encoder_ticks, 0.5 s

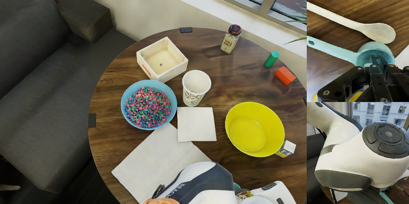R joints -30 2 9 -129 24 144 -62, 560 -173 35, 31 14 -94, -38 92 1, 8. Camera 353 -57 742, 35 29 -89, 65 -76 1
1710,2065,2151,578,2322,3686,1341,8

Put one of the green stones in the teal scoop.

1720,2070,2142,579,2314,3694,1346,0
